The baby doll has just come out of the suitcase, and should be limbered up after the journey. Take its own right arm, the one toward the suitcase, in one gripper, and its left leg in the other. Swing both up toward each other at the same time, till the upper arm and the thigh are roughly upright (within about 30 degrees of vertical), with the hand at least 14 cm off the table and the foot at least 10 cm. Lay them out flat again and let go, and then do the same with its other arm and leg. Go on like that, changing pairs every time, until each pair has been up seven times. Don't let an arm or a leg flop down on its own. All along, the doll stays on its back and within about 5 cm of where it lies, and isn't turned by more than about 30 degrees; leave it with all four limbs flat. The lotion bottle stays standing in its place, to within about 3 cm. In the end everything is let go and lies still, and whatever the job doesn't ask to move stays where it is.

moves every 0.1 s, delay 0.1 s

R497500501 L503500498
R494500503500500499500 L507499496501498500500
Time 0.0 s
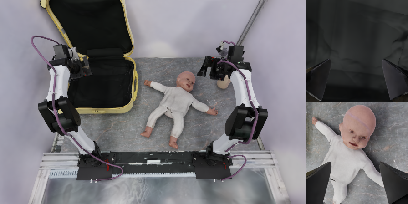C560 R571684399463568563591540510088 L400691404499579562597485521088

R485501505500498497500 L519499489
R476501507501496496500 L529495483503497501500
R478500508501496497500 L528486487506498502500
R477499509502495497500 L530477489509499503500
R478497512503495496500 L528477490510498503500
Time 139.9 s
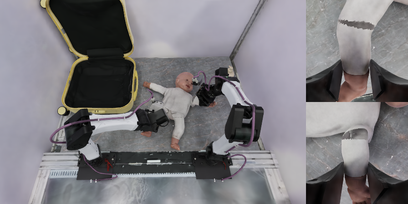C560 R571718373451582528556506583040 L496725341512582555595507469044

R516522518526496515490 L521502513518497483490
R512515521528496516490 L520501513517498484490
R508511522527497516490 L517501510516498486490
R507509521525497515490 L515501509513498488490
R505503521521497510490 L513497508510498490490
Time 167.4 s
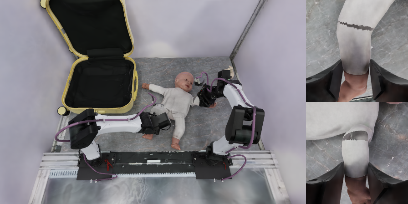C560 R572719373445577534559506581040 L498729340511581558596507473044

R514527520526496512490 L518498513520497483490
R511524519525496512490 L515498511518497485490
R508520519524497511490 L512498509515498487490
R506512520520496507490 L511495508512498488490
R504510517516497504490 L509498507509498490490
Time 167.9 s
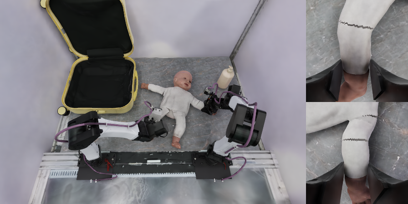C560 R575729372435561546560504580040 L499732341516572568596503473044

R504508515513497502490 L507500505507498492490
R504510511511498502490 L505501504505498493490
R504511509510498501490 L504502503505498494490
R504511507507499499490 L502502502504498495490
R504511505505499498490 L501503500503498497490
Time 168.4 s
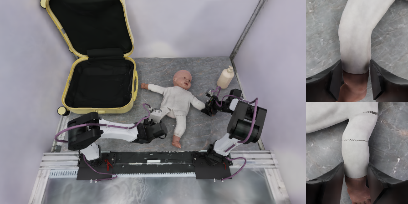C560 R576731373432555549560504580040 L499733341519568571596502473044

R504511503503499498490 L499504500502498498490
R504513501502500498490 L498505499
R504514501 L498506499
R504513501 L498506499
R504513501 L498505499
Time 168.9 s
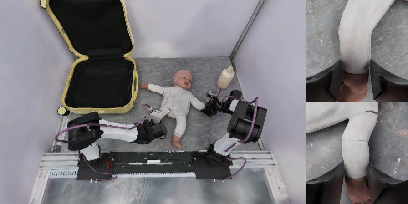C560 R576731373432553550560503580040 L499733341519568571596502473044

R504513501500500497490 L498505499
R504513501500500497490 L498505499
R504513501500500497490 L498505499
R504512501500500497490 L498505499
R504512501500500496490 L497506499
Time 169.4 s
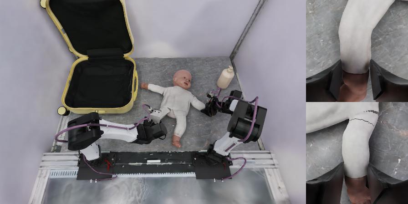C560 R575732373431553550560504580040 L499733341519567572596501473044

R504511500500500496490 L498505499
R504511500500500496490 L498505499
R504512500500500496490 L497505499
R505511500500500496490 L497505499
R504511500500500496490 L497505499
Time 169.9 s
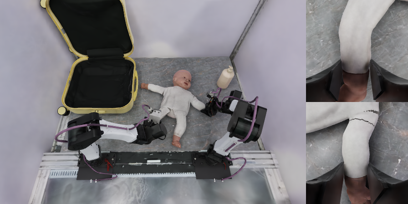C560 R575732373431553550560503580040 L499733342519567572596501473044

R505510500500500496490 L497505499
R505510500500500496490 L497505499
R505496500500500496540 L497490498499498499540
R505482500500500496540 L497476498499498500540
R500474497494502497540 L495474497499498501533
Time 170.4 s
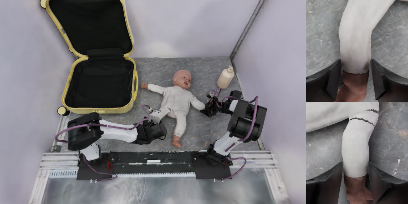C560 R576733373432553550560502580077 L498733341518567572596502474081

R495467495490503499511 L496470498499499501500
R488460502490503498507 L498471499
R480460505489503498500 L497475498
R475460507488502498500 L499476498
R472463512490502497500 L504474498
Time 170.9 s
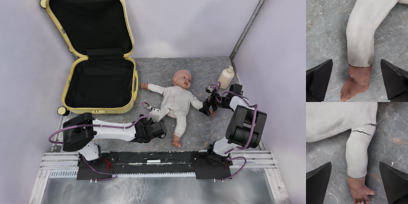C560 R571719376434559546559504580087 L497726341516569571596505474082

R471465515491503496500 L508472499
R470469516492502495500 L511470498501499497500
R468473517493502495500 L514473497502500496500
R467475519493502495500 L516476495502501497500
R465480519493502495500 L517478494503501497500
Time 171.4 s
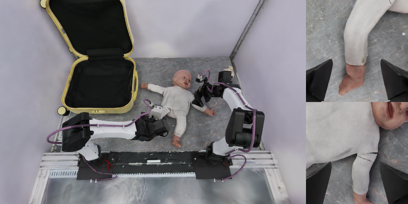C560 R557709383435564541556504583087 L501720340518568571596502473082

R463487519491501495500 L520479495503501497500
R463489519491501494500 L522483495503501498500
R466490518492501495500 L520487496503501499500
R465491518493500494500 L522489496503501499500
R465493517493500495500 L524489495504501499500
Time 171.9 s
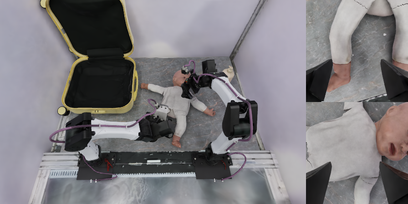C560 R543706390436570533551506586087 L509717338523567571595499470082

R470494515494500495500 L522489496504501499500
R468496515493500495500 L524489495504501498500
R467497515493500494500 L526489495504501498500
R474496512494501495500 L522489497504500498500
R472498511495500495500 L526490495504501498500
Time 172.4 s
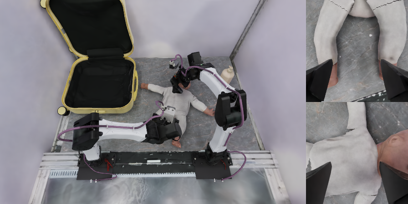C560 R529706398438574526547508588087 L518716336526566571594499467082

R472500511494501495500 L526491494504502498500
R467500516494500495500 L533492493505502497500
R464503517494499495500 L536493492505503496500
R466507512493499494500 L535497493505502495500
R469508510493500494500 L534499495505502494500
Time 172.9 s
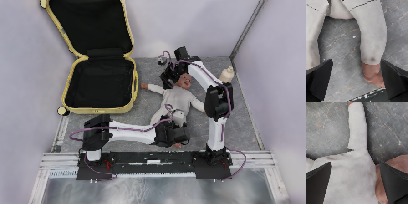C560 R517708404440578520543511590087 L528718333529564571593499463082

R472509509494500494500 L527504497504501495500
R473510508494500495500 L521507499504500495500
R473513509495500495500 L514509500504500496500
R473515510496501495500 L511509500504500496500
R473520512498501496500 L507510500503500497500
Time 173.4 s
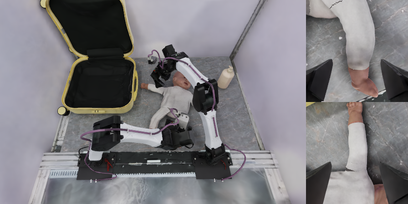C560 R504715411442581514540512591087 L534724333532563571592496462082

R473522512499501497500 L502513499503500499500
R479517509 L501510499
R483517508500502499500 L500509499503500500500
R487515505501503500500 L501507499503500500500
R487514505502503500500 L500507499
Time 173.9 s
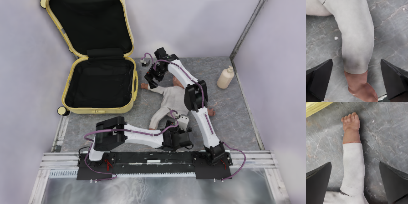C560 R499723415443581513539513591087 L535728333532562571592495462083

R488512505503503500500 L499506499
R490513500501502499500 L498505499503500501500
R493514497 L499503499503500501500
R496514496 L499503499503500501500
R497512496499502498500 L499504499503500501500
